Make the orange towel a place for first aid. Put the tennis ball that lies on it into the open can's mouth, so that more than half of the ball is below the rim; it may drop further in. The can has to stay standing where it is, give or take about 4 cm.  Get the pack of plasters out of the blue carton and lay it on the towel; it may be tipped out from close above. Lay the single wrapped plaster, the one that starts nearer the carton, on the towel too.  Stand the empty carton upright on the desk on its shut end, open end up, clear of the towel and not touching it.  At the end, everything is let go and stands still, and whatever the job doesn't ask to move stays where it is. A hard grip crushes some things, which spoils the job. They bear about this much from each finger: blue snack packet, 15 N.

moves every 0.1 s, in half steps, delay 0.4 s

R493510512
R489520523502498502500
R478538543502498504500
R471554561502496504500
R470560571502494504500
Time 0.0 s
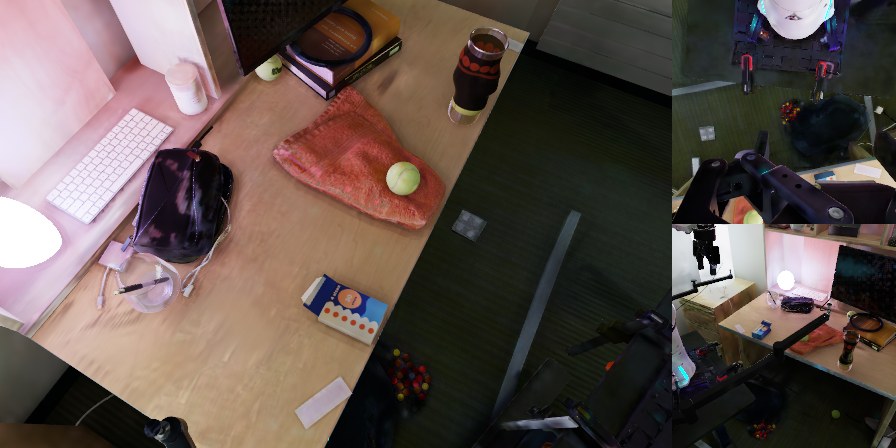C563 R588565271518598489433504426087e668503202

R472564579502494504500
R472564581504494504500
R472562583504494504500
R481548565502494502500
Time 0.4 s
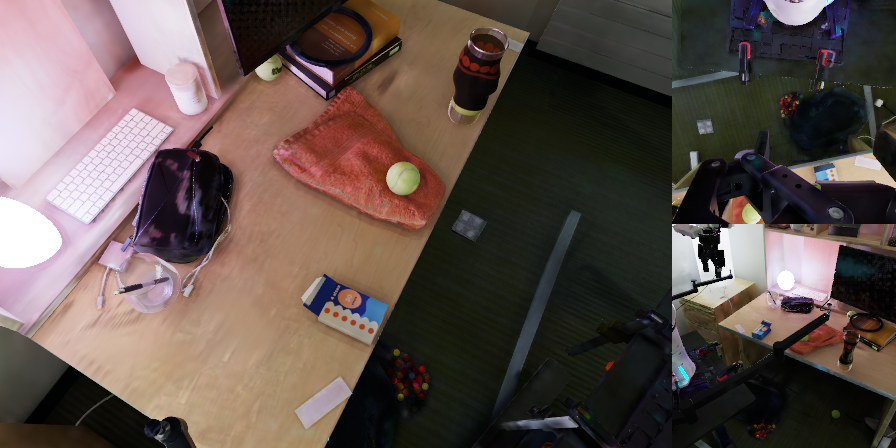C563 R583573278514599491434502425087e665500206

R481548565502494502500
R478550569504494502500
R474556577506492502500
R483546563504494502500
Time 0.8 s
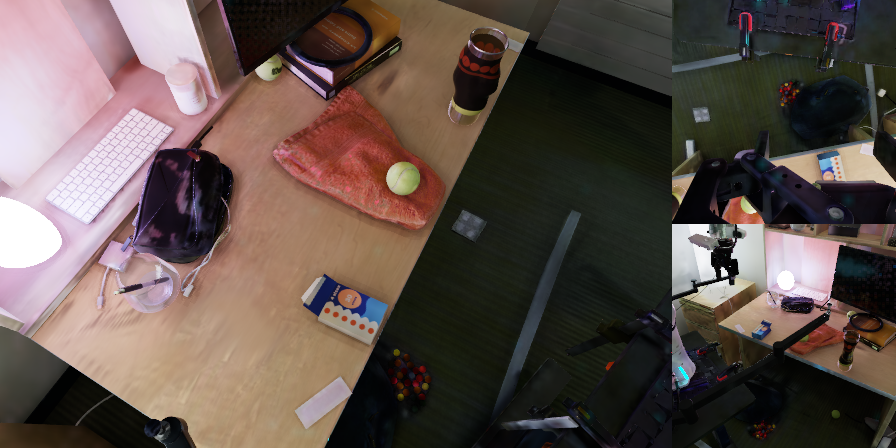C563 R579581286511599492435501424087e660496211

R481550565502494502500
R478552571504494502500
R474556581504492504500
R481544567504494502500
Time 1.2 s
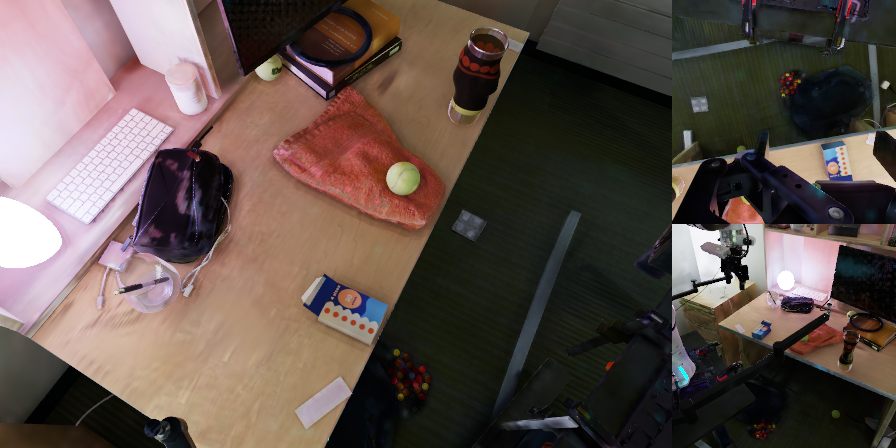C563 R574588294509599494436501423087e654492217

R478546569502494502500
R474546575504492502500
R470550585504492502500
R476542573504494500500
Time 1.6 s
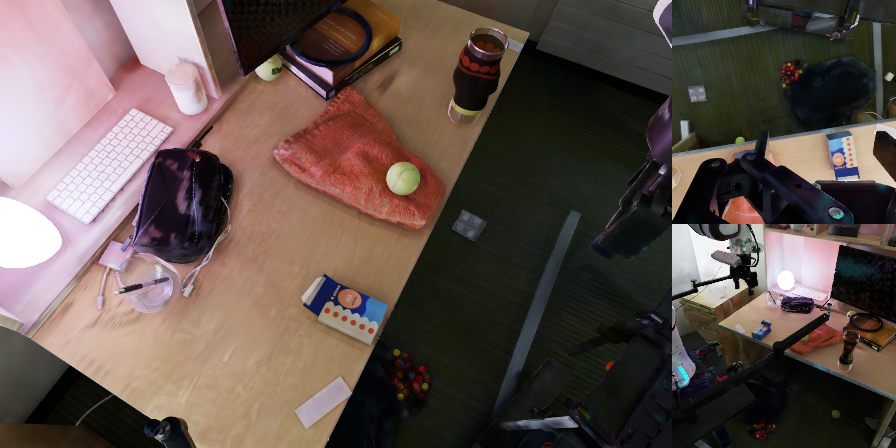C563 R570596302506600495437500422087e647490224

R474546575504494500500
R472548579504492502500
R467554586504492502500
R474544573504494502500
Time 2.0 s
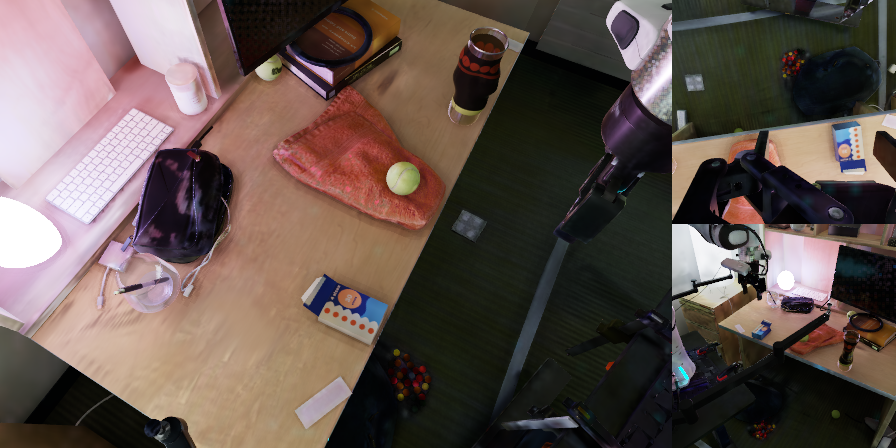C563 R567603310504600497439500421087e640488232

R472548575502494502500
R468550576504494502500
R464554584504492504500
R470544571502494504500
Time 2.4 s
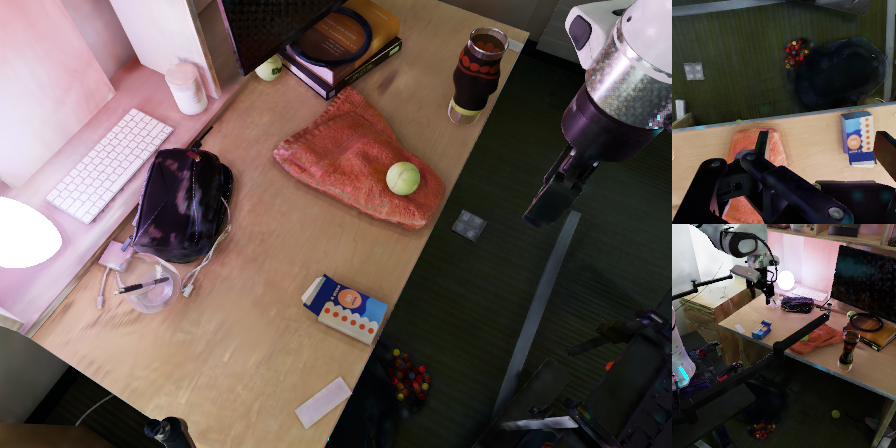C563 R562611318502600499441500420087e632488241

R468548572502494504500
R466552574502494506500
R460556580502494508500
R466548568500496506500
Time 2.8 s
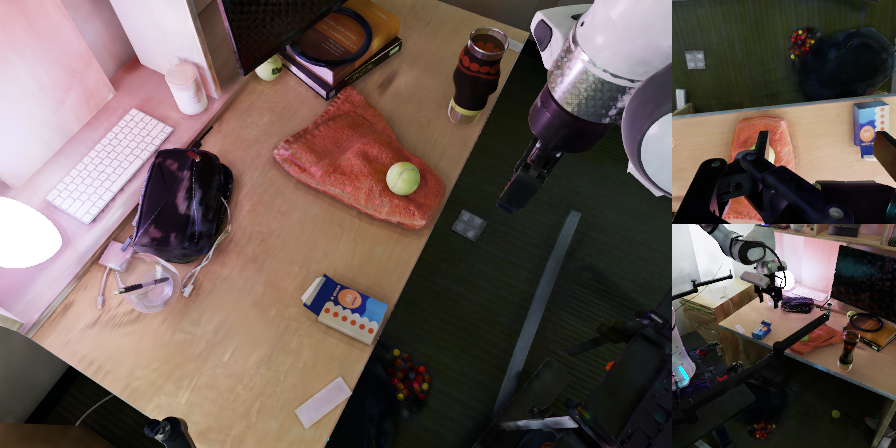C563 R559618327501600501443501418087e625489249

R466550572500496506500
R462552576502496506500
R458558582504494508500
R464548568502496506500
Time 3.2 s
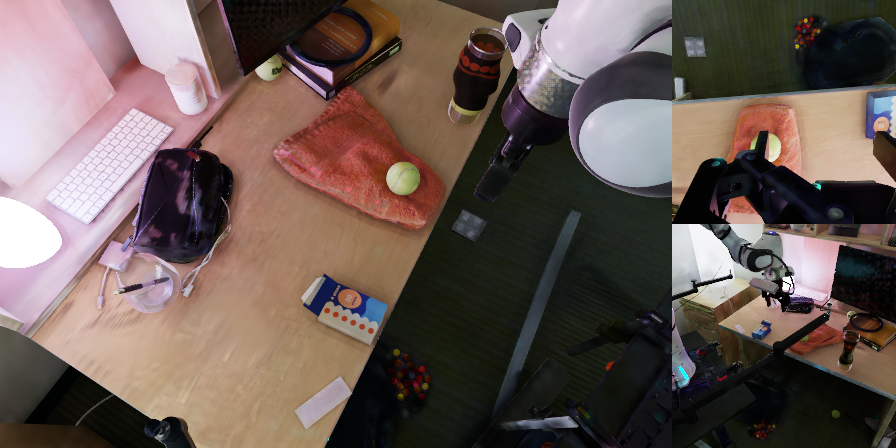C563 R555625335498600503444501417087e617492257

R464552570502496506500
R460554574502494508500
R456558580502494508500
R462548568502494508500
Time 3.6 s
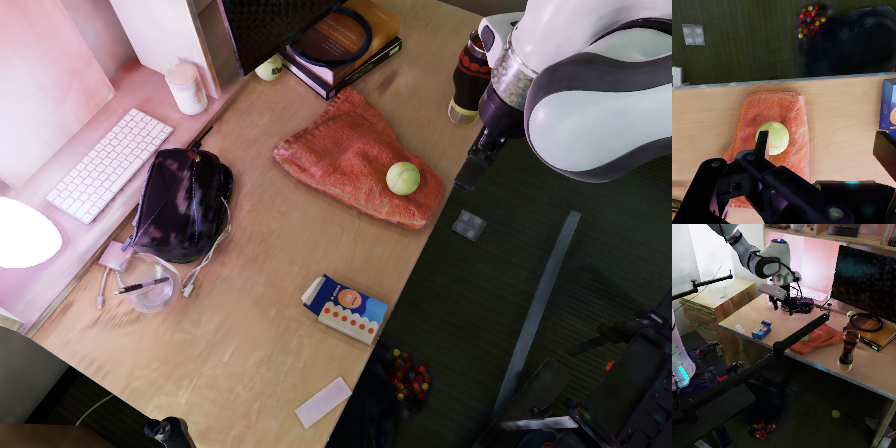C563 R550634345496600504446501416087e610498267

R460554568502496508500
R456558570502494508500
R454564574502494508500
R461552562502496508500
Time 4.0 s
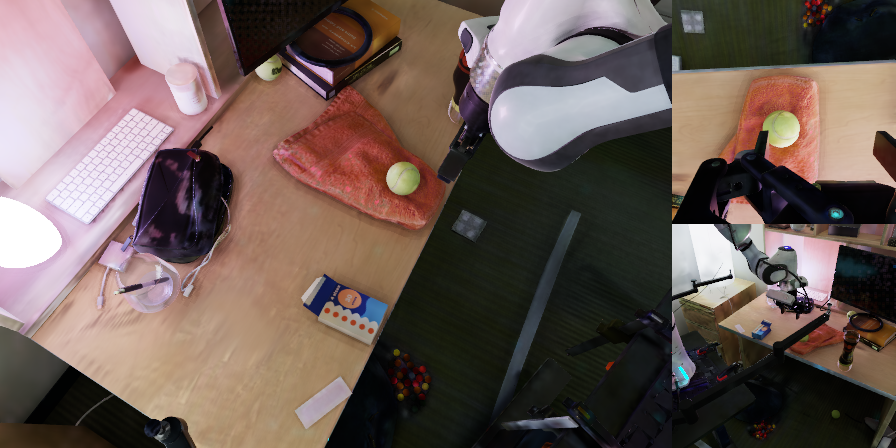C563 R546641353493600505447501415087e604504274

R465556552502496506500
R470556542502498506500
R472552537502498506500
R474548533500498506500
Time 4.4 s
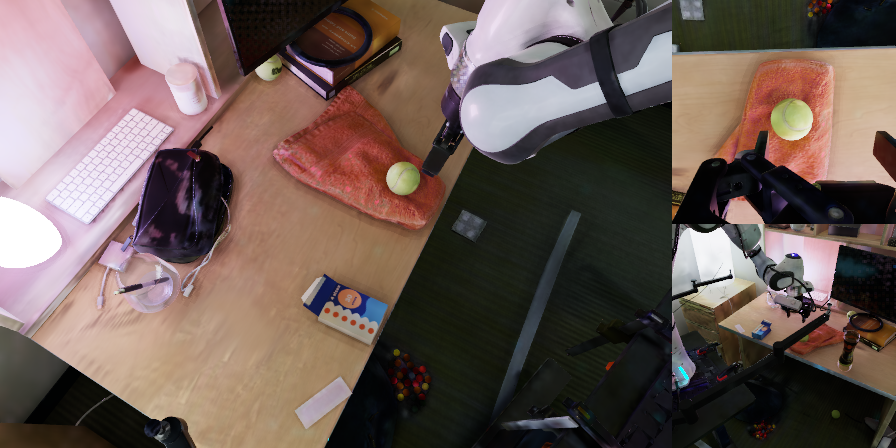C563 R543648360492599506449501414087e601510281

R476540529500498506500
R479530527500498506500
R481524523
R483520519
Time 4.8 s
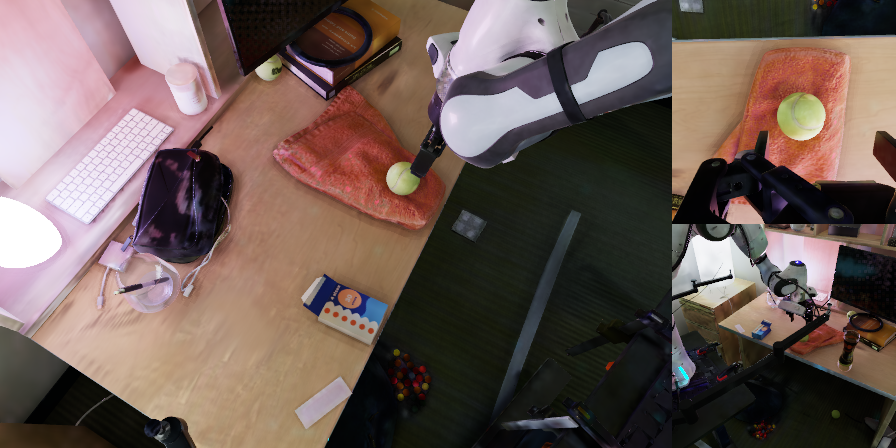C563 R540657364491599506449501414087e597516286

R485518517
R485518515
R487520515
R487518515
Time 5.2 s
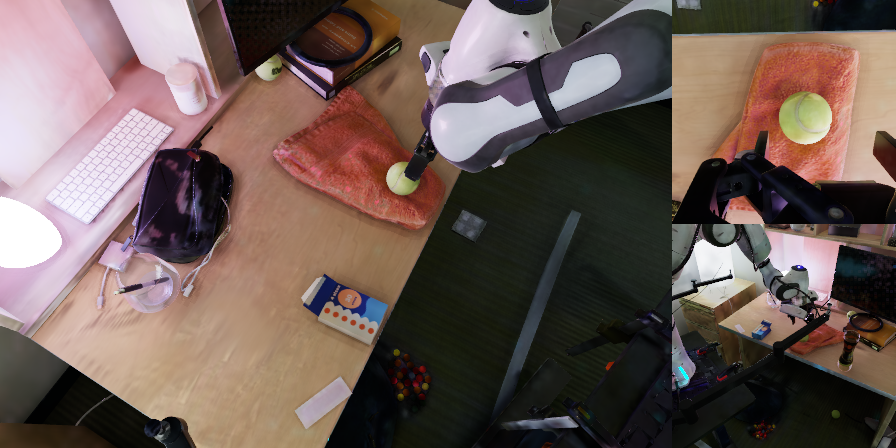C563 R539660365490599506450501414087e596520288

R487512513
R489506513
R489502513
R489500513
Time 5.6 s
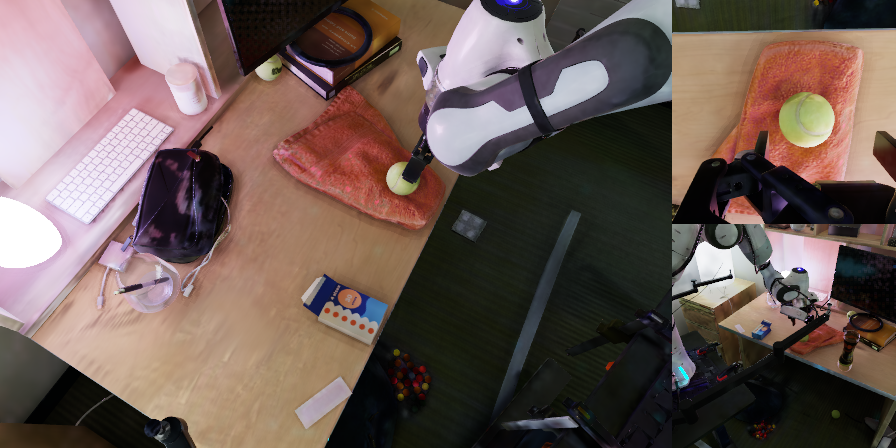C563 R539663365490599506450501414087e595521289

R489500513
R491500512
R496502508
R498502504
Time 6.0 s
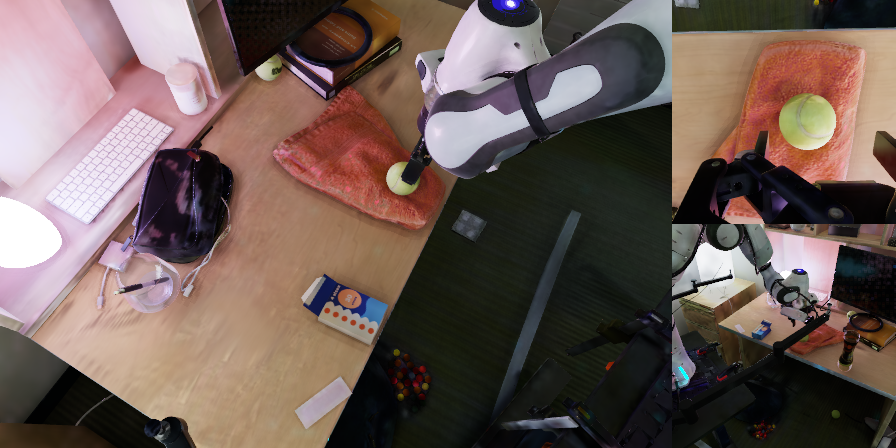C563 R538664365490599506450500414087e595522290

hold
hold
hold
hold
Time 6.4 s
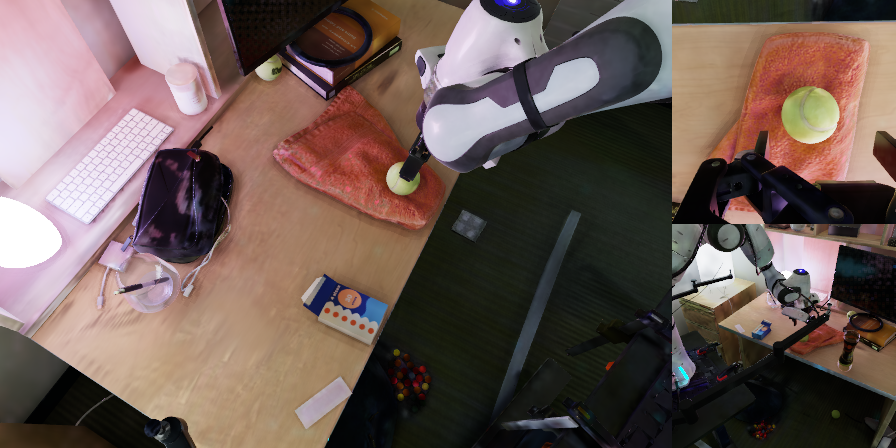C563 R538664367488599506450499413087e595523291

hold
R498508500
R496518500
R492540504
R488556505
R488552507
R488552507
R489546509
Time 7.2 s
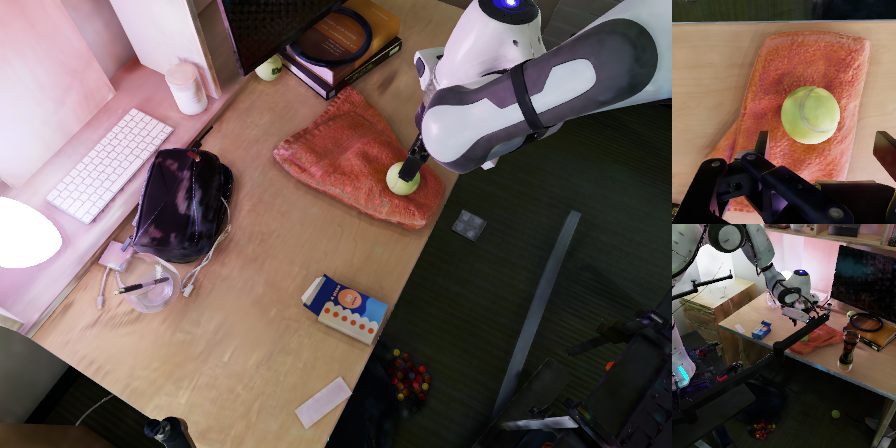C563 R537665367488599506450499413087e594525292

R490540507
R492532508
R492526506
R492522506
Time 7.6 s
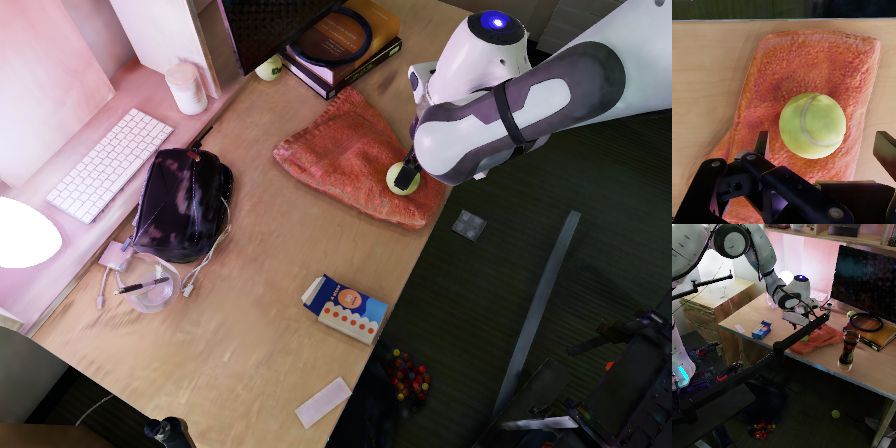C563 R536673367488599506450499413087e593530294

R494520506
R494520506
R496516504
R496514504
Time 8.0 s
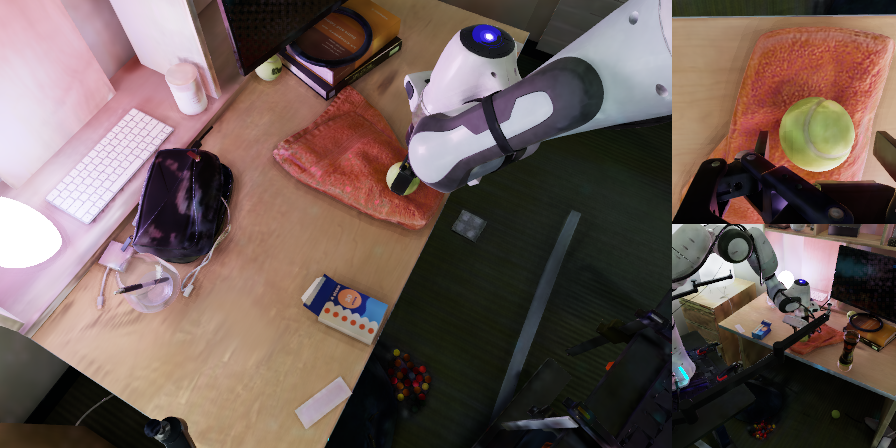C563 R535678368488599506450499413087e591534296

R496512504
R496508502
R496506502
R496504502
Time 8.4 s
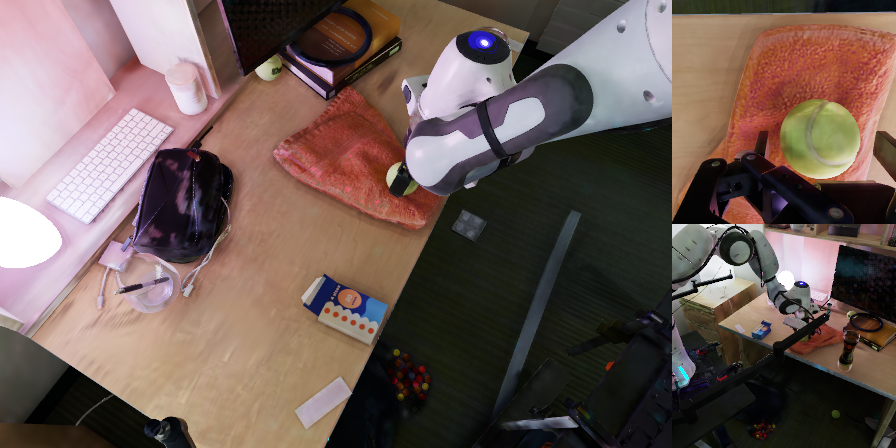C563 R535680368488599506450499413087e591536296

hold
hold
hold
R498500500500500500460
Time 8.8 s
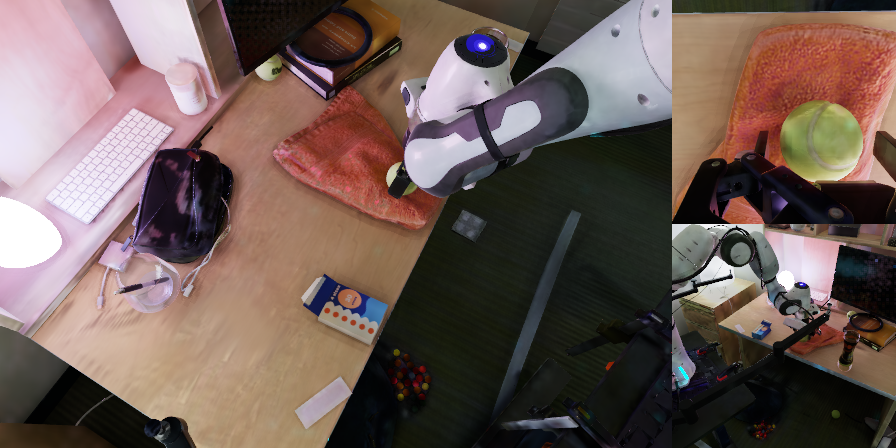C563 R535681368488599506450499413087e591536297

R500500500500500500460
R500500500500500500460
R500500500500500500460
R500500500500500500462
R500500500500500500463
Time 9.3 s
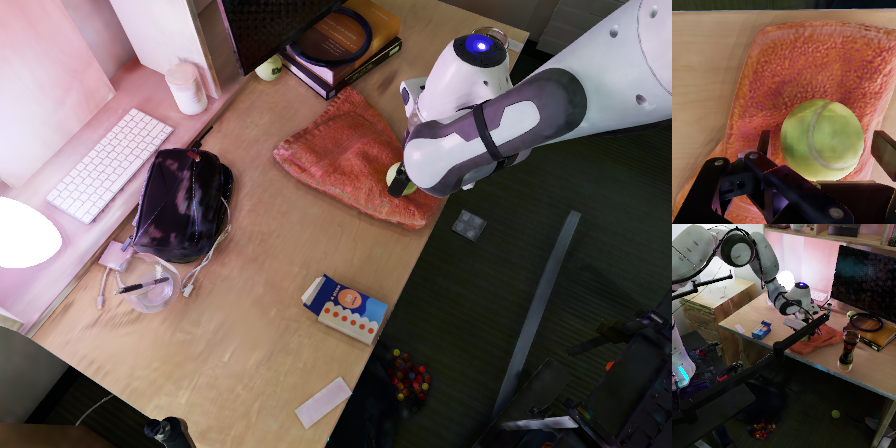C563 R534681368488599506450499413074e591537297

R500500500500500500463
hold
hold
hold
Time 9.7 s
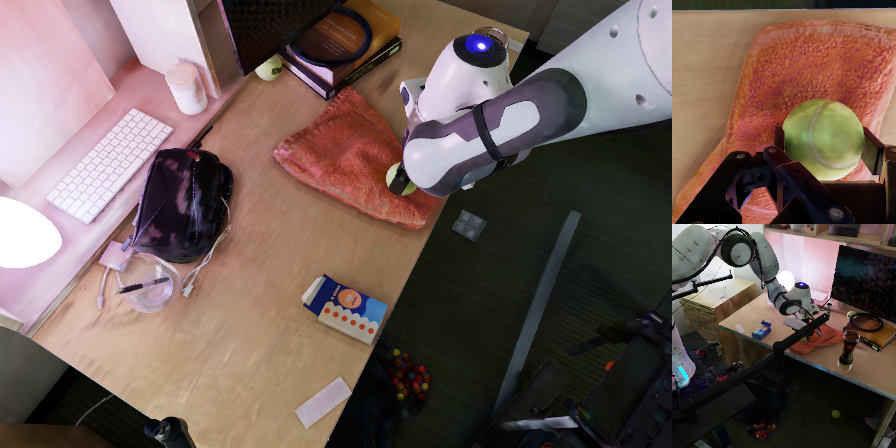C563 R534681368488599506450499413063e591537297

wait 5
R500488500
R500476500
R504444502502502500490
R508414504502504500490
R523390521506514502490
R542378530506522504490
R568380542508534506490
R582386548510540509490
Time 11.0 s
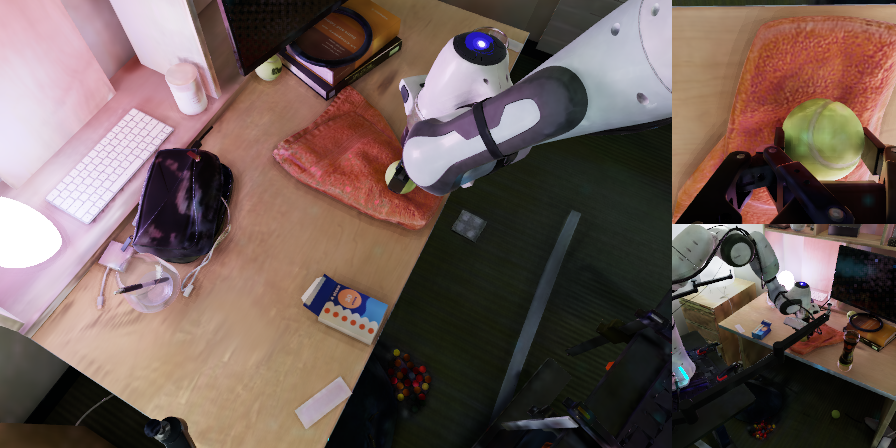C563 R533678370487599508450500413063e591535296

R587390555513544511490
R585394554513546513490
R581396554515546513490
R577396554515548513490
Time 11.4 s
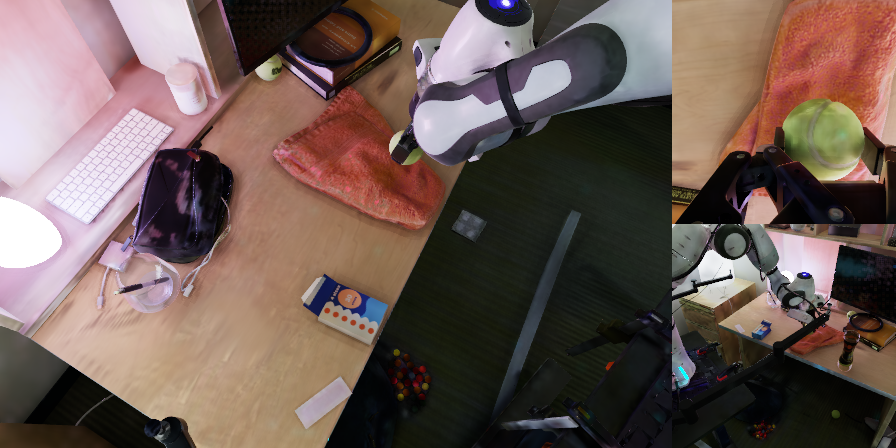C563 R537663380484598515440502420063e595527294

R575396554515548513490
R575398554515548515490
R573398556515546515490
R571398556515546515490
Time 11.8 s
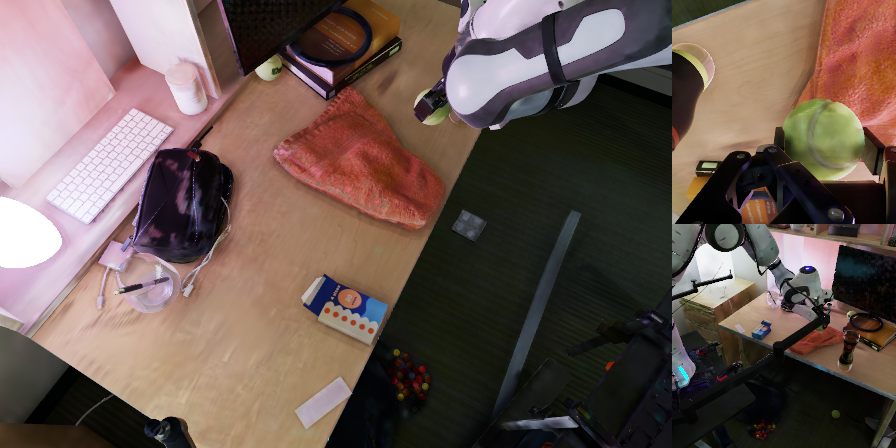C563 R548649393482594528423504436063e600521292

R567414552511538513490
R562428549509532511490
R552442545506524508490
R546458546504518504490
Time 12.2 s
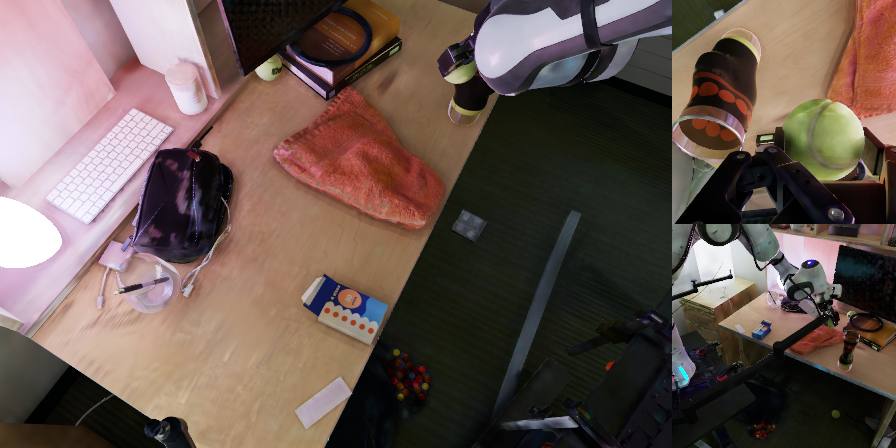C563 R558635405483590540411503455063e603517290

R542470544502512504490
R538480540500508502490
R532488536
R524494531
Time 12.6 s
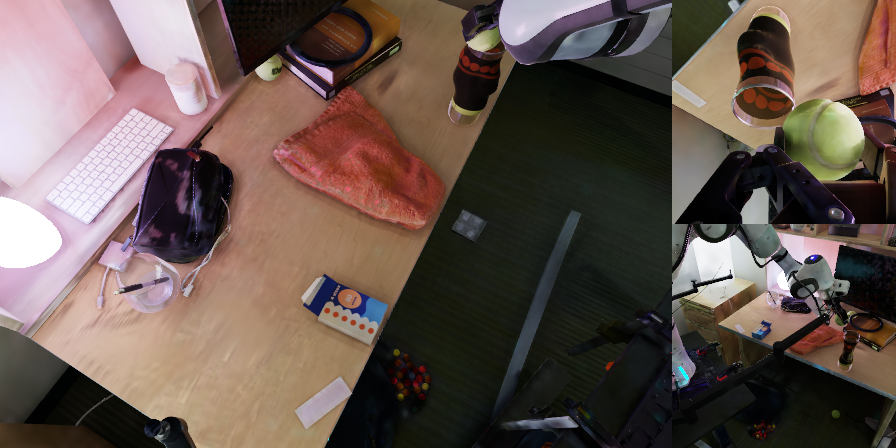C563 R566627414485587547406501467063e605515290

R517496525
R511498521
R509498518
R509496516
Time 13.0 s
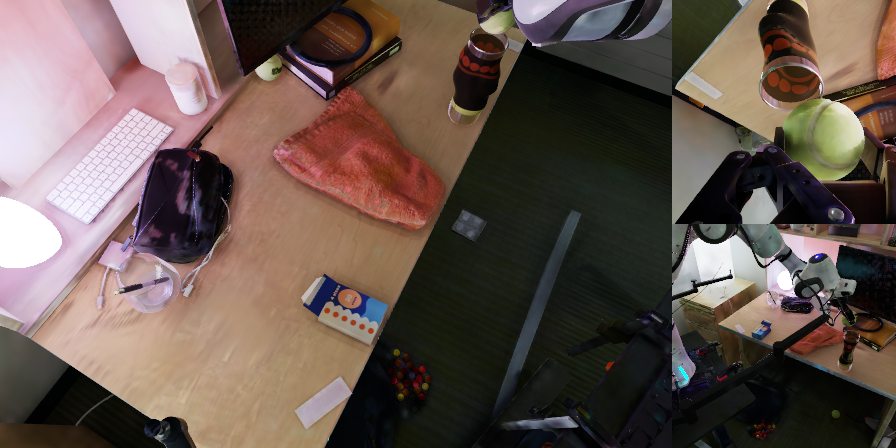C563 R572624419486586549404501471063e606516291

R511496517
R511496517
R507496512
R504496506
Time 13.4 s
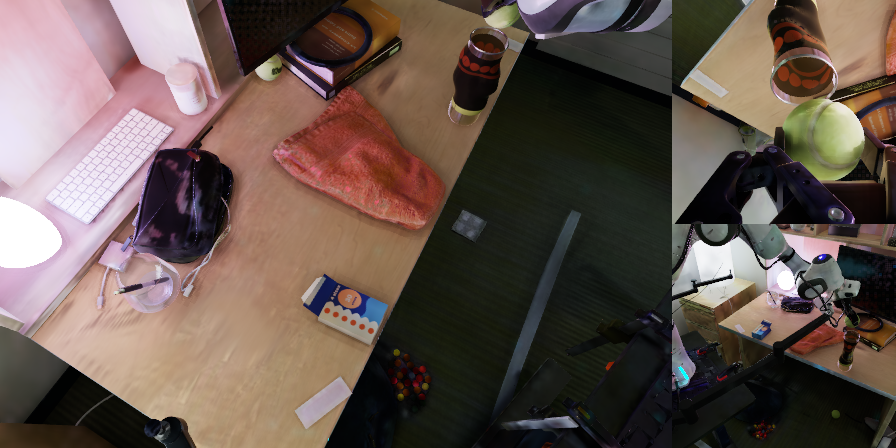C563 R574624422486586549404501471063e607517293

hold
hold
hold
hold
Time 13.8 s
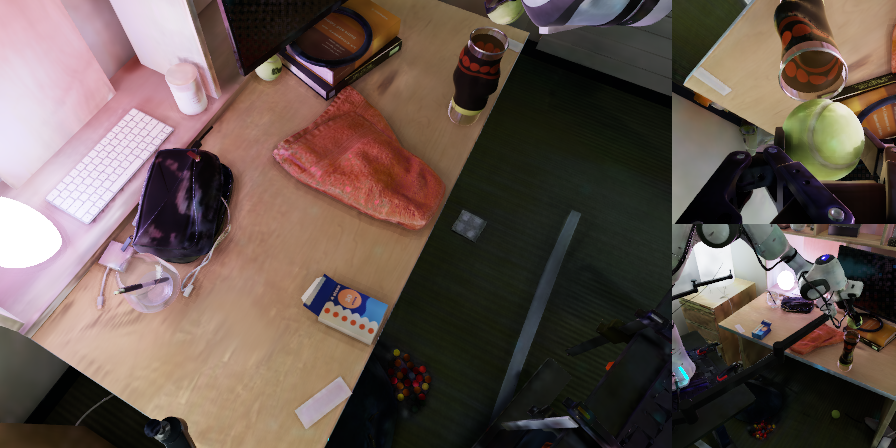C563 R575624424486586549404501472063e608518294

hold
R500506500
R498516500
R496538502
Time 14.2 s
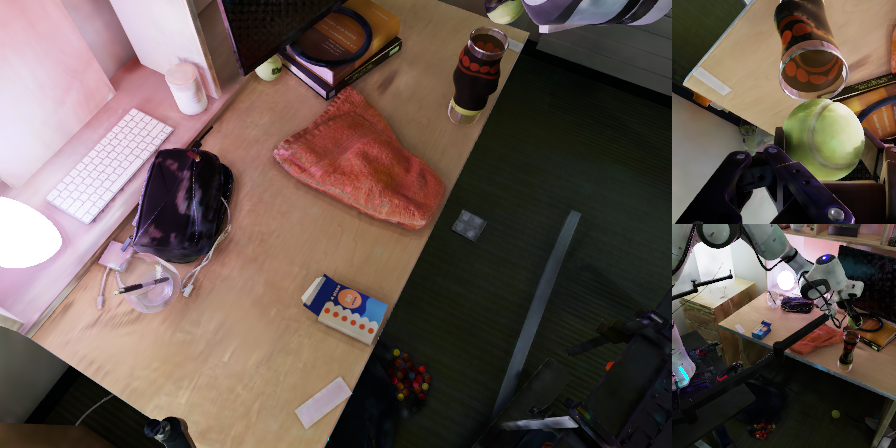C563 R575624424486587548404501471063e608518294

R496552504
R496552506
R497548510
R497538512
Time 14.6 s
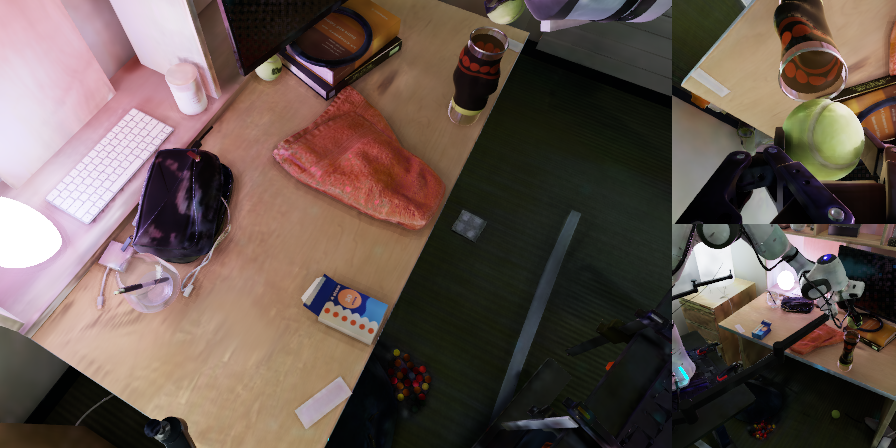C563 R575625424485587547405500470063e608519295

R497532512
R499524510
R499520510
R499514510
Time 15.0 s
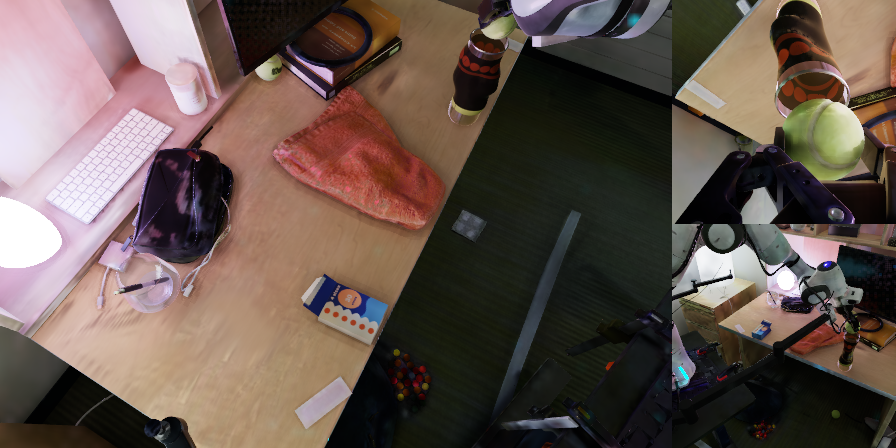C563 R575634424485588545405500470063e607522297

R500514508
R500514508
R500516508
R500510508
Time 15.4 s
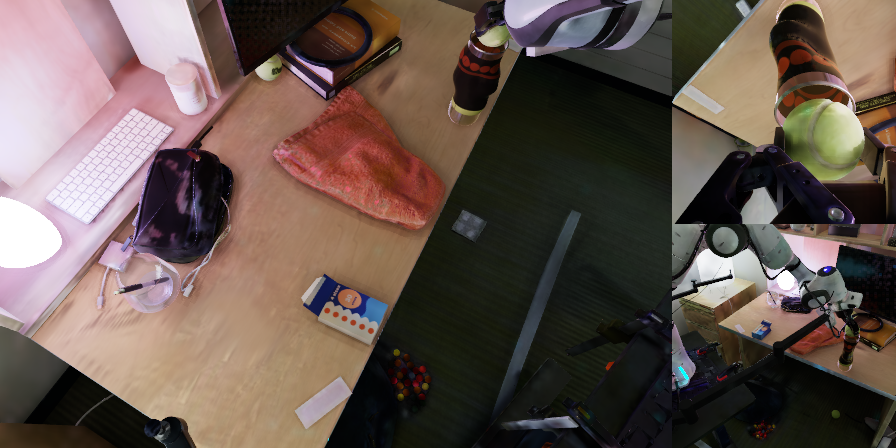C563 R575637424485588545405500470063e607525299

R498506508
R498502506
R498498506
R500498506506500500518
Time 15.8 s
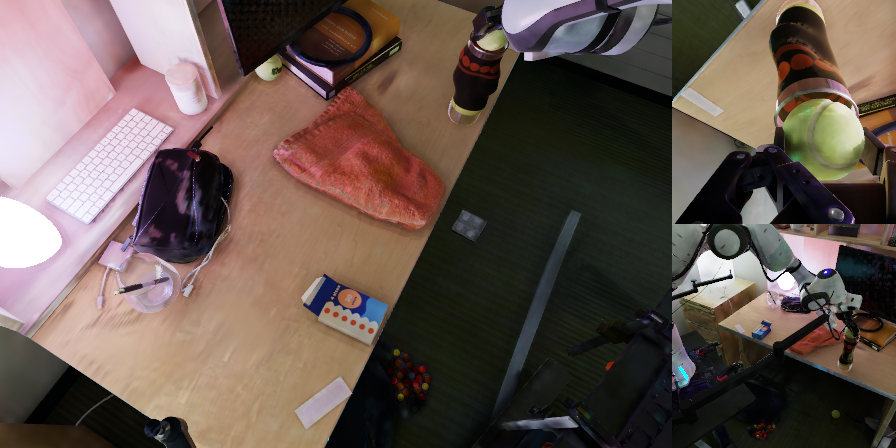C563 R575639424485588545405499470063e607526299

R500498506506500500518
R500500504504500500518
R500502500502500500511
hold
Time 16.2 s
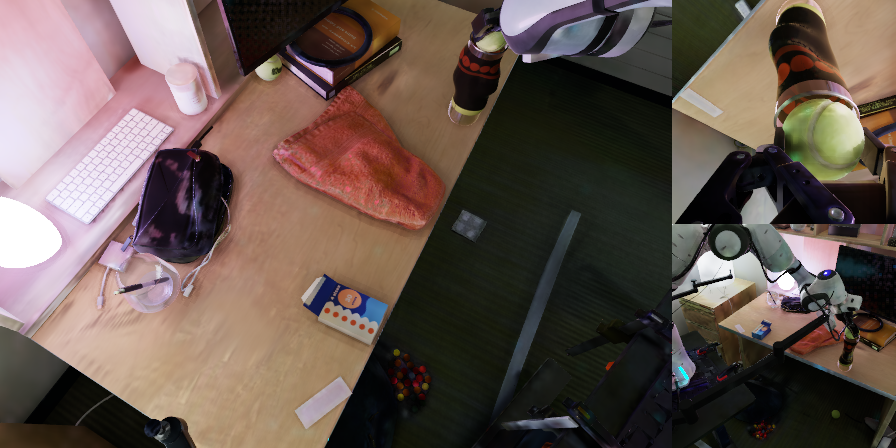C563 R574639424485588546405500470063e607526300

hold
hold
hold
hold
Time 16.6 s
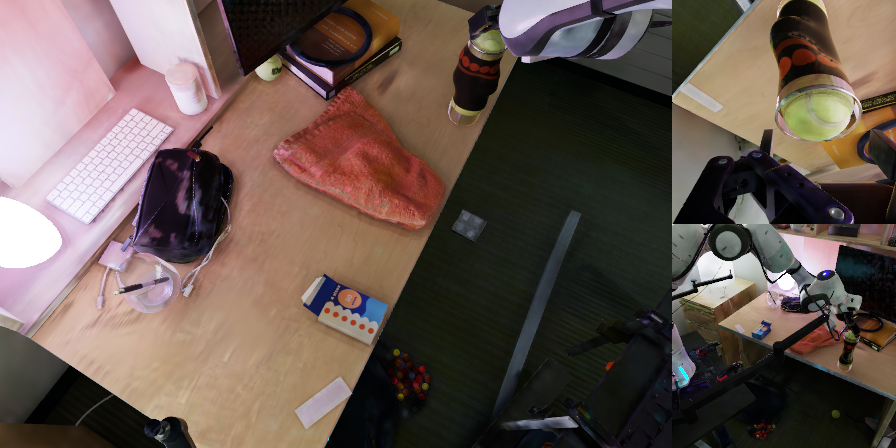C563 R574639425485587547405500470081e607526300

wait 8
R502488498
R502474498
R493456482
R484438463
R473442435
R465454410
R463466396
R476476415
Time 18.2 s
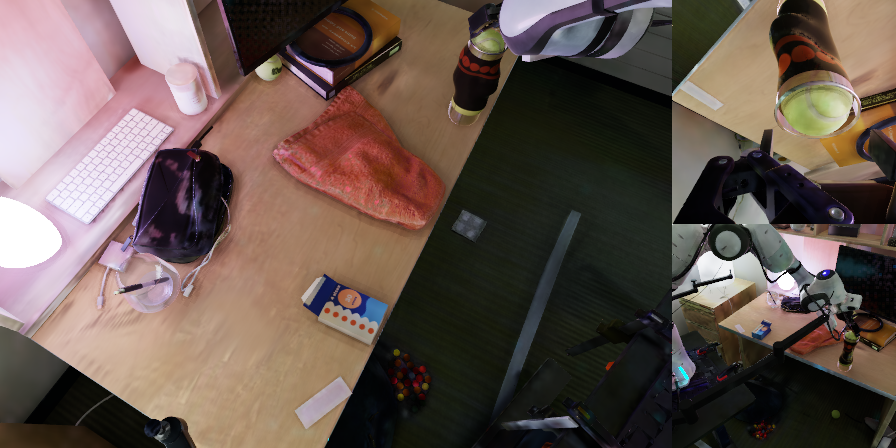C563 R573636425484586548405500470081e606525298

R478486413498500498466
R480492413498496498466
R479496407498492496469
R473502402498482496480
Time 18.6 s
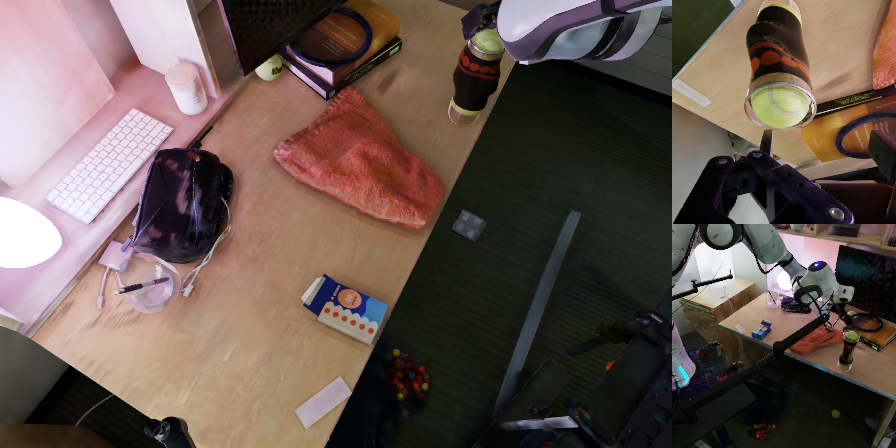C563 R566632414483587547405500467081e605518292

R467508398498472494490
R471508406498468494500
R475512409498466494500
R477512411498464492500
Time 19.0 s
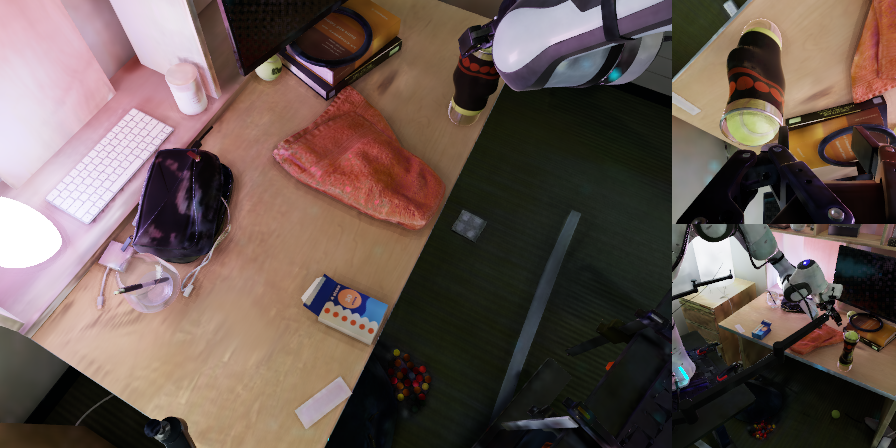C563 R561633401482587546408501462047e604513287

R478512417498464492500
R476512415498462492500
R474514413498462492500
R476512417498464492500
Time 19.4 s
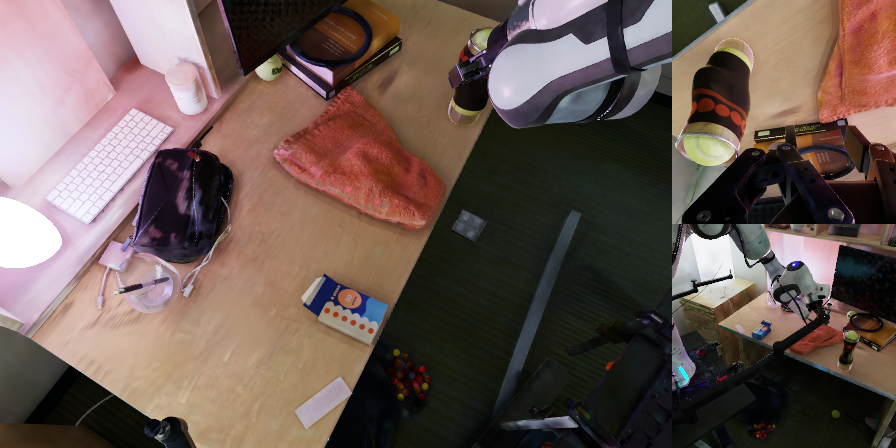C563 R555637390477588542414502449047e606511286

R476514417500462492500
R474516415500462494500
R476516419500464494500
R476518419500464492500
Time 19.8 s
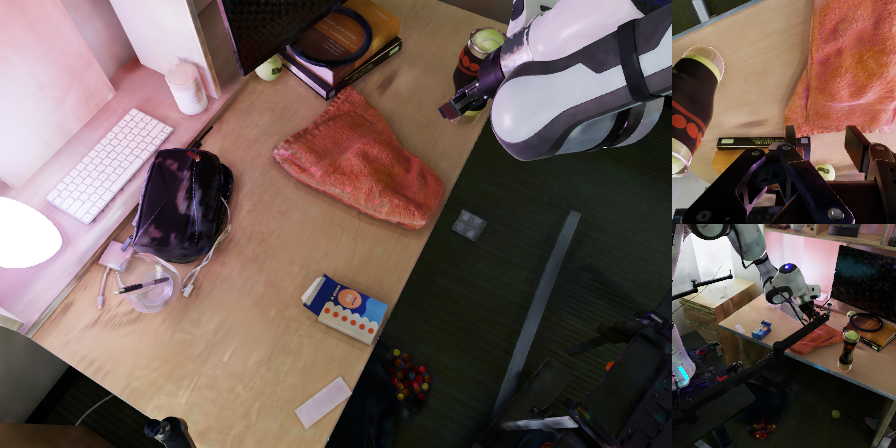C563 R549641376472589535427504432047e610509286

R474518419500462492500
R474518421500464492500
R474518421498462494500
R474522419498462494500
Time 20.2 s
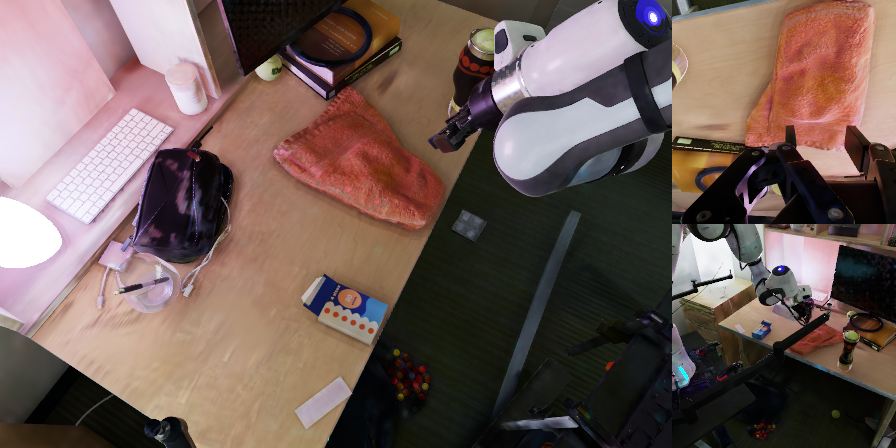C563 R545645365469590530439505421047e612509286

R476522425498464494500
R474528423498464492500
R470530420498462492500
R470532422498464492500
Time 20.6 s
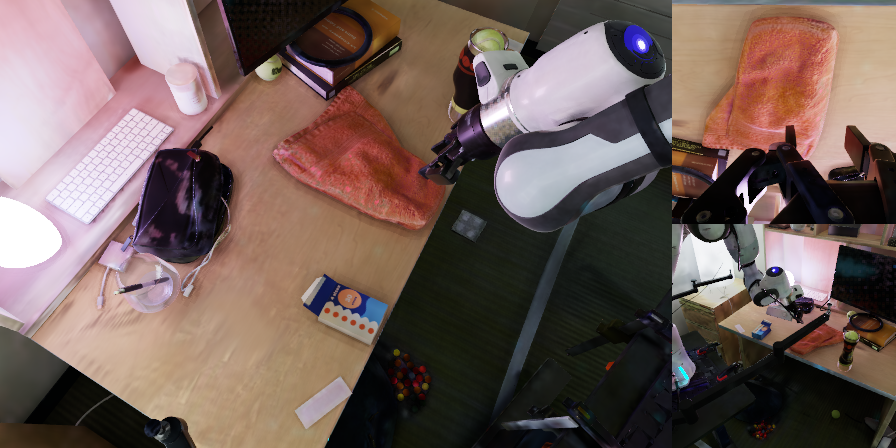C563 R539648351466591522457506410047e612509286

R468534420498462492500
R466536418498462492500
R466534420498464492500
R466536418496462492500
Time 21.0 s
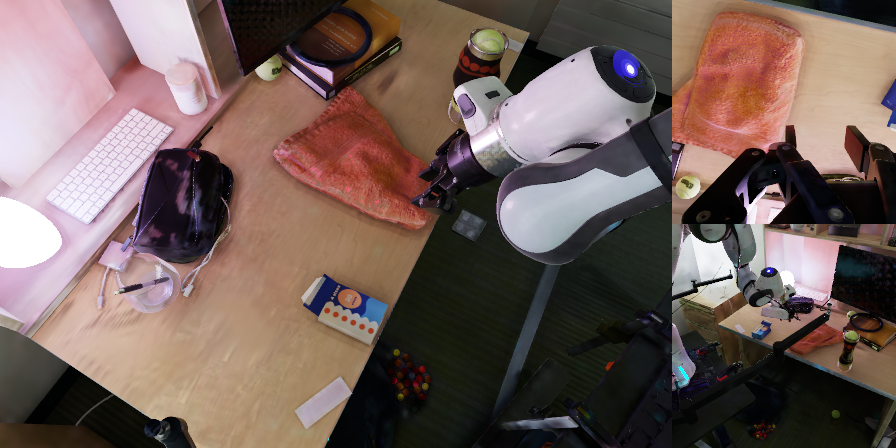C563 R534651341465592516472506404047e612509286

R464536418496462492500
R468534422496464492500
R468536420499462490500
R466538418499462490500
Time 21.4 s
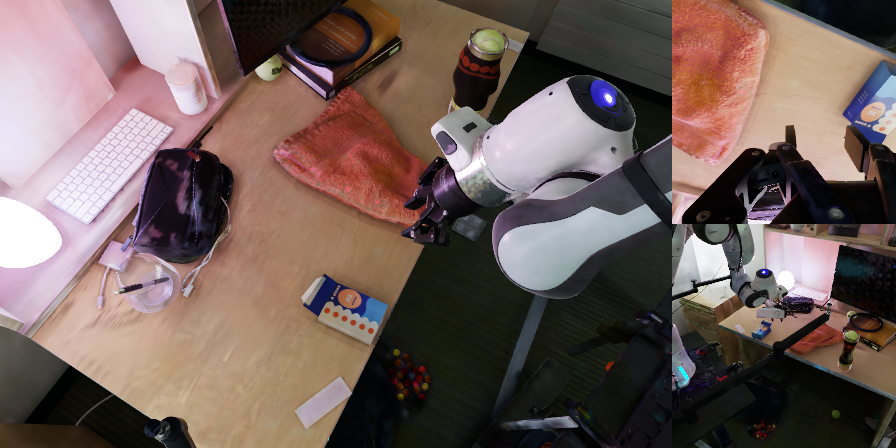C563 R529655329465593510490506401047e609510287

R468536422499462490500
R468536422499462490500
R468538424499462490500
R467538432499464490500
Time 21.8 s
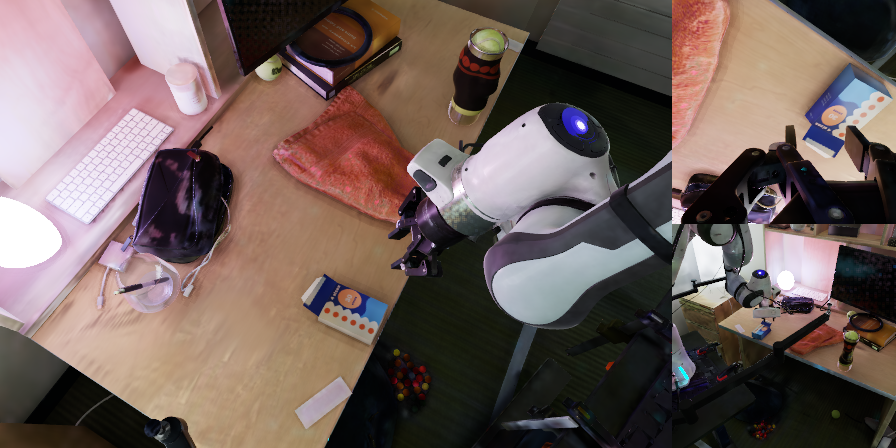C563 R524659316466594502509505401047e606512287

R463538432499462490500
R460540430499462490500
R461540434499464490500
R459542432499466490500
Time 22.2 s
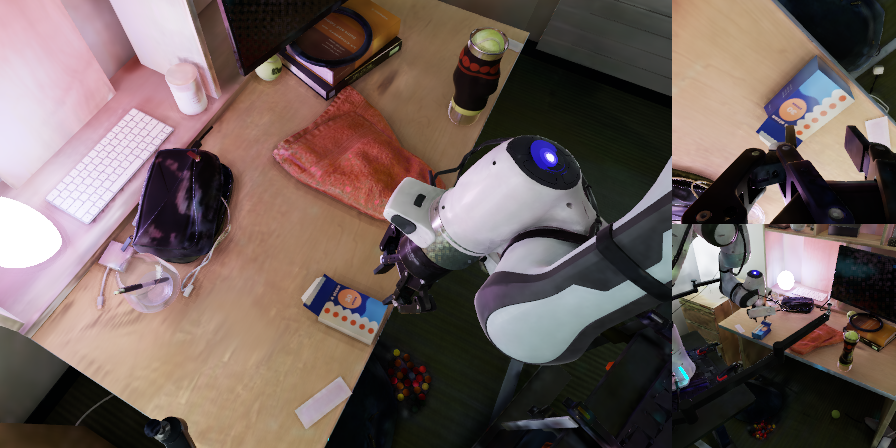C563 R519663303469595495527504404047e601514286

R459544432501466490500
R459546434500468492500
R461550438500476492500
R467552448502484492500
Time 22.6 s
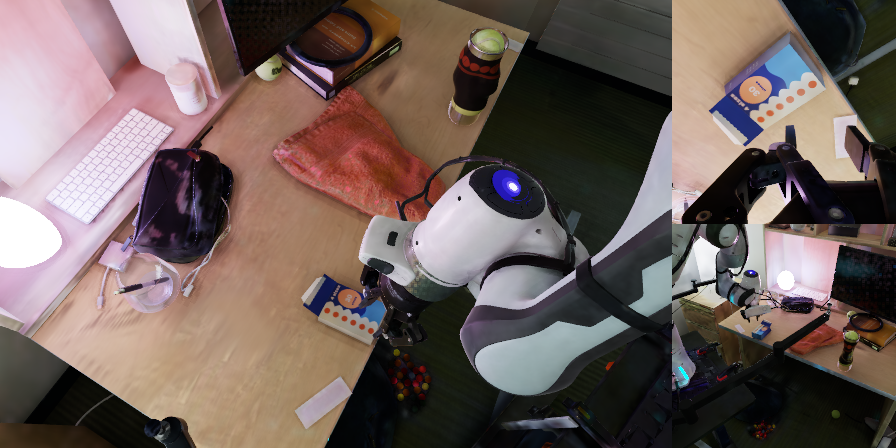C563 R514667291473596489544502410047e596517286

R472552459502490492500
R476548469504494494500
R479540477504498494500
R483532489
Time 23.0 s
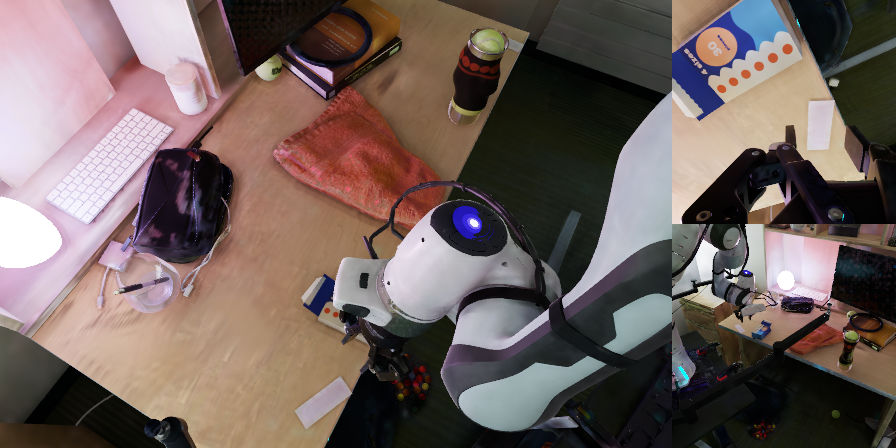C563 R508672279476596484555500417047e590521284

R484526495
R484524497
R486524497
R486524495
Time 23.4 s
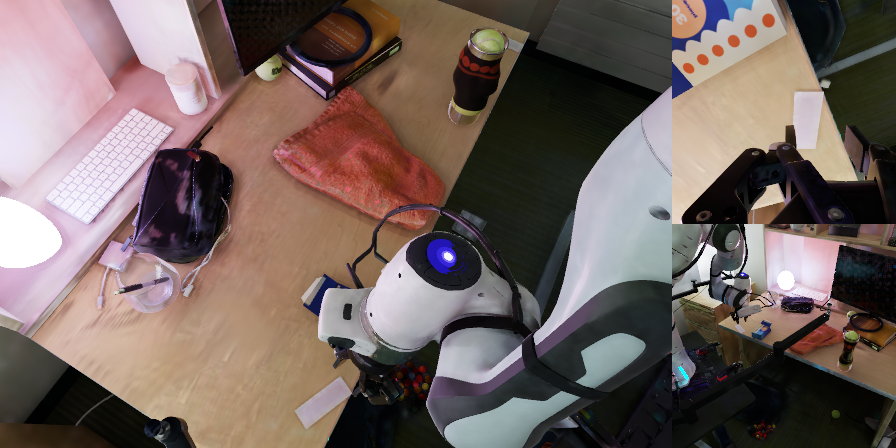C563 R506677273479596483559499419047e584524282

R486524495
R484524495
R486522499
R488518503
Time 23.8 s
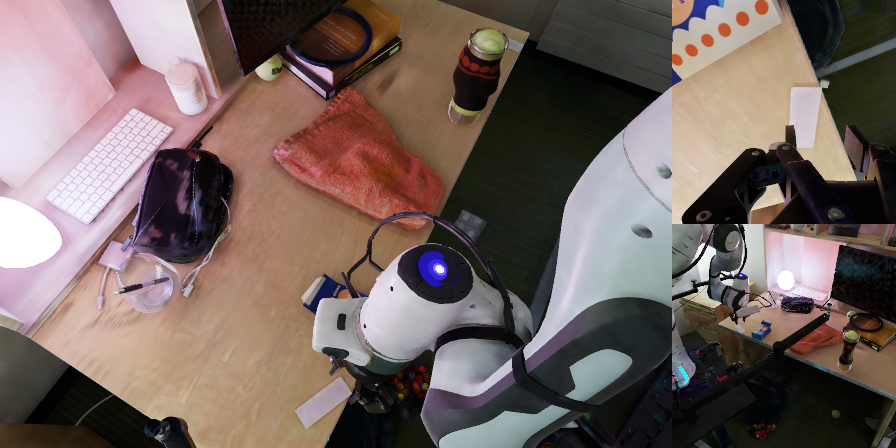C563 R505678271479596483559499419047e582525281

R492516508
R493514510
R493514510
R493512510
